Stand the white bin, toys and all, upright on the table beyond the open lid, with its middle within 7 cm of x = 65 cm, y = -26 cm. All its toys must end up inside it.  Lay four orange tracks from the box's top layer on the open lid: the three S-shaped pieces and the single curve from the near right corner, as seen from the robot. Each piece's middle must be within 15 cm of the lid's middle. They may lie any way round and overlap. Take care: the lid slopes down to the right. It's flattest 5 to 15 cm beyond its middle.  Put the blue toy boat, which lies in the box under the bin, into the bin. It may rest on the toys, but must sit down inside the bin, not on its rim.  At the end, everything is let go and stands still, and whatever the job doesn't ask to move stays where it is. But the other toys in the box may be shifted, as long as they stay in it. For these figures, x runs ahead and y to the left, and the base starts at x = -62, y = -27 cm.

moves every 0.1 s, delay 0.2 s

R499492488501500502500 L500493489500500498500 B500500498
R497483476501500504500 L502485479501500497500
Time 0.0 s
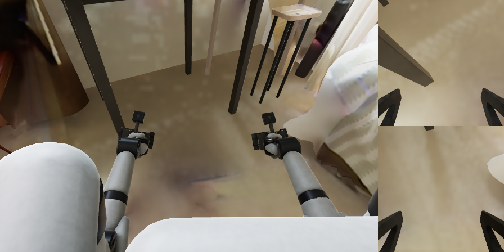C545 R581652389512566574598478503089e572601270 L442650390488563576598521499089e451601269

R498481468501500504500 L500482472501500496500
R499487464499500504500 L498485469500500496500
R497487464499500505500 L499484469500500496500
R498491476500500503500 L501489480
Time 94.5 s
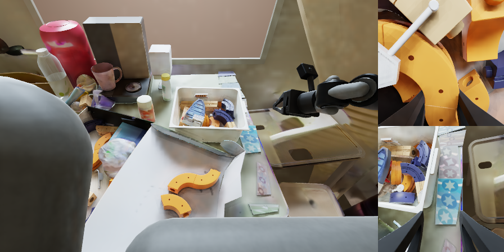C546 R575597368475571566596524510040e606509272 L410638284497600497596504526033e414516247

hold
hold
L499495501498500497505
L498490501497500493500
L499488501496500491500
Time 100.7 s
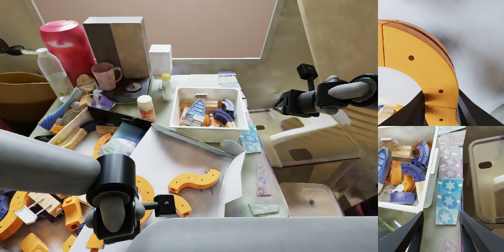C546 R575597368475571566596524510040e606509272 L462625288481598510517514402033e424515270

L501505499
L501503502501502499500
L500505503
L501506503501502500500e495512499
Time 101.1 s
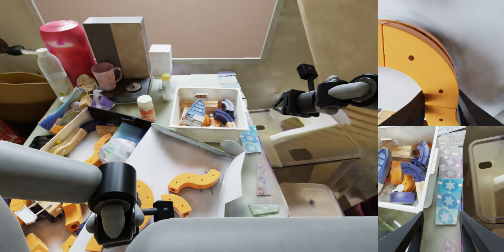C546 R575597368475571566596524510040e606509272 L462628288482598510516514402033e422519271

L501506500e493513498
L502504498
L503500499499501499518
L502498502500501499518
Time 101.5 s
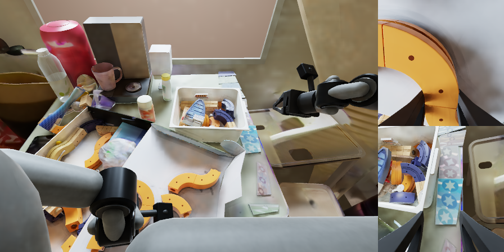C546 R575597368475571566596524510040e606509272 L461631288481598511515514402033e421522271

L502498501500501499513
L502498501
L503498501
L502499500
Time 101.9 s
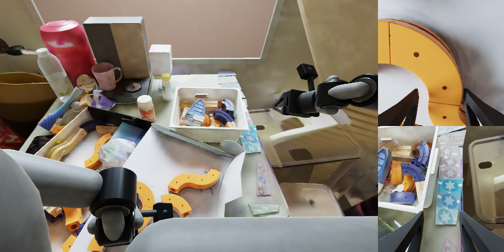C546 R575597368475571566596524510040e606509272 L461631288481598511514514402050e421522271

hold
hold
hold
hold
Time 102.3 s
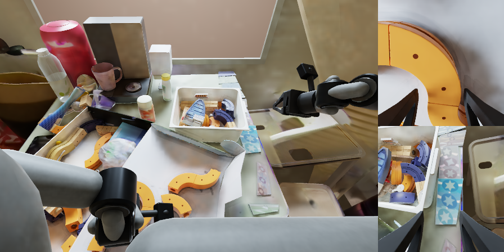C546 R575597368475571566596524510040e606509272 L461631288482598511514513402050e421521270

hold
L503486498
L505474497
L496467500500496500500
L483470500500492500500
L471481505500488499500
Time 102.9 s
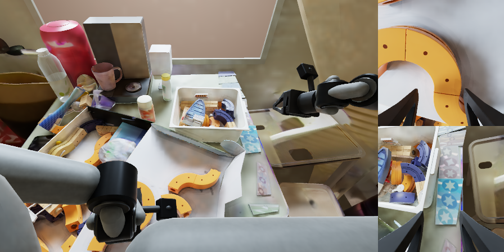C546 R575597368475571566596524510040e606509272 L463622289483598511515513402050e421516264

L466492510501486497500
L465497510501487498500
L463498507500487499500
L464499508499487498500
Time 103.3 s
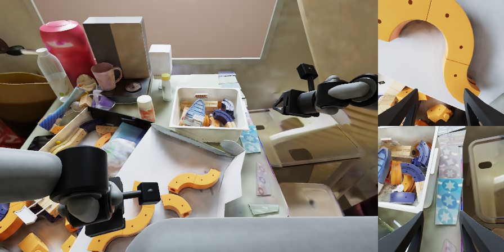C546 R575597368475571566596524510040e606509272 L452617291485599508532513406050e420508251

L464499508500487499500
L466498508500487498495
L466497510500486497495
L466497511501487498500
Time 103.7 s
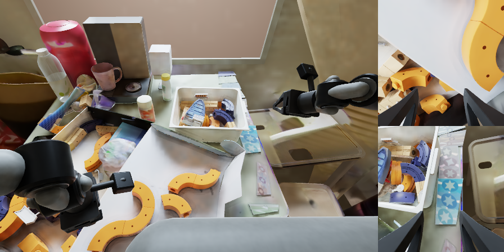C546 R575597368475571566596524510040e606509272 L439618293488599504547509412049e420506243

L467498508500487498500
L467499508499486497500
L467499508500487498500
L468501506500488497500e496503500
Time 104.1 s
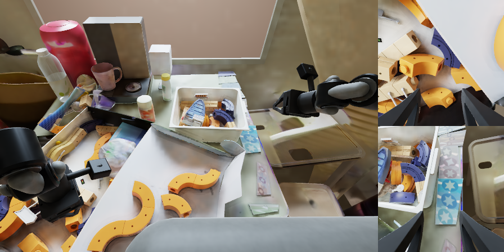C546 R575597368475571566596524510040e606509272 L425617297490599503563508422045e420506240

L467502506499487496500
L464504504498486498500
L466506503498487498500
L469507505499489497500
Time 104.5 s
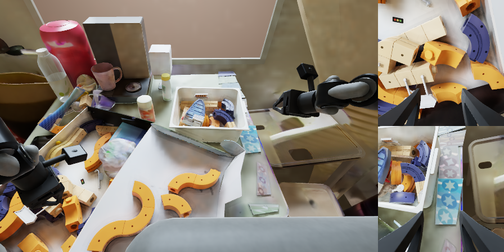C546 R575597368475571566596524510040e606509272 L412617301493600502575507435045e419507241

L466505511500490497500
L480504505499494498500
L481506504499494498500
L480506507500493497500
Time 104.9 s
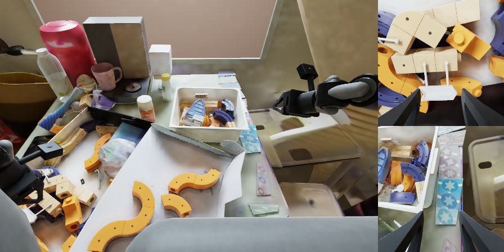C546 R575597368475571566596524510040e606509272 L399619303495600500584504445045e418509245

L472505507500492499500
L480505504499494499500
L489505503499496499500
L492503505500497498500
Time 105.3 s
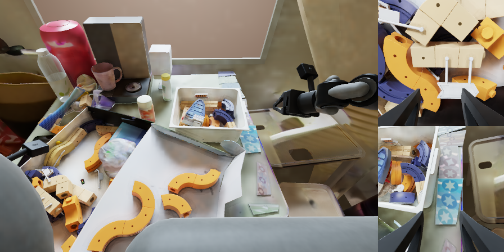C546 R575597368475571566596524510040e606509272 L391621305498600499588502452045e417511249

L492503504500497498500
L490502503500496499500
L493502503500497499500
L494502504500497499500
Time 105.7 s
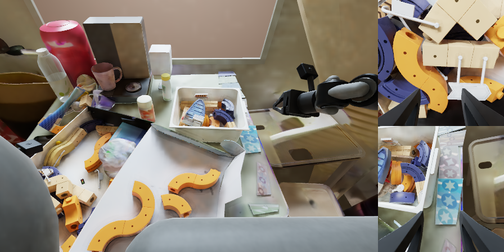C546 R575597368475571566596524510040e606509272 L387622306499600499589500455045e417512251

L494502504
L494502503500498499500
L495501503
L497500502
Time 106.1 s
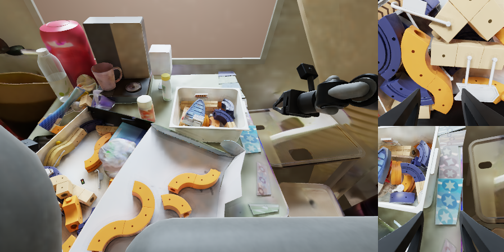C546 R575597368475571566596524510040e606509272 L384623307500600499591500458045e417513253

L500500502
hold
hold
hold
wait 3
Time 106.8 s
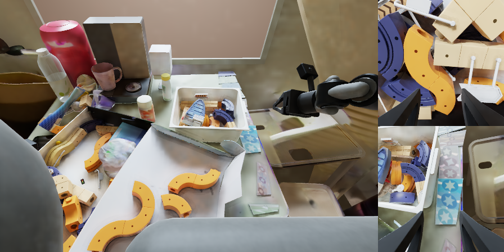C546 R575597368475571566596524510040e606509272 L384623307501600499591499459045e416514255

hold
L500511503500498500500
L501524506
L505528502
L509523497
L511511494
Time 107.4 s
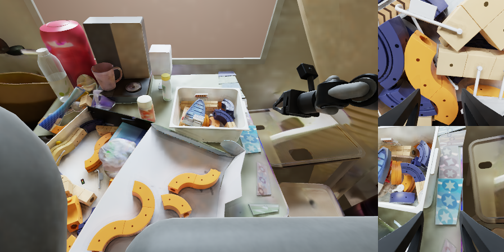C546 R575597368475571566596524510040e606509272 L384629309501600499592499461045e416516257

L514503491
L519499490
L515499487
L500492493499497501500
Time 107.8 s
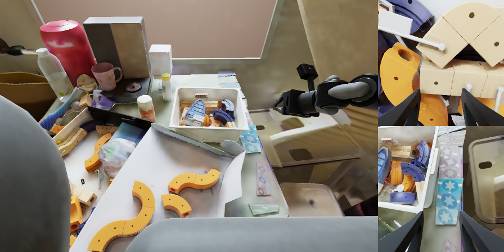C546 R575597368475571566596524510040e606509272 L391633309502600501591499460045e416518258

L487485501500495501500
L479485505501489500500
L477489504502484500500
L486494502501489500500
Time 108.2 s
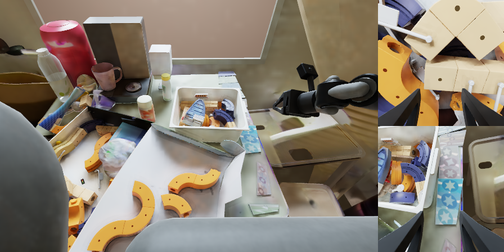C546 R575597368475571566596524510040e606509272 L388630308501600500594499467045e416517257

L490499497499491499500
L488497500500490500500
L488496503501490500500
L492498501500492500500
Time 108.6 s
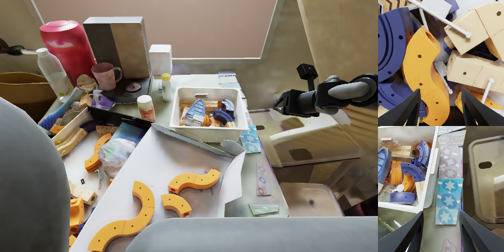C546 R575597368475571566596524510040e606509272 L382628309502600503599498483045e416517258

L493499499500495501500
L494498500500496501500
L493497500500495500500
L491497501500494500500
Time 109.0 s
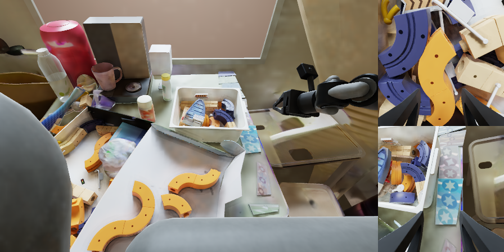C546 R575597368475571566596524510040e606509272 L380627310502600504600498491045e416518259

L493498500500494500500
L497499499499496500500
L499499498
hold
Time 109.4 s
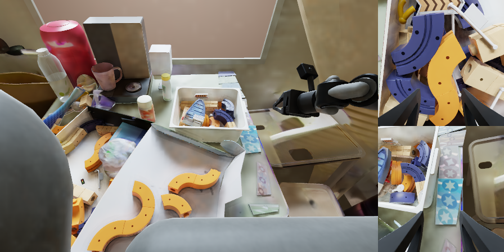C546 R575597368475571566596524510040e606509272 L378626311503600505600497498045e416519260

hold
hold
L499499499
hold
hold
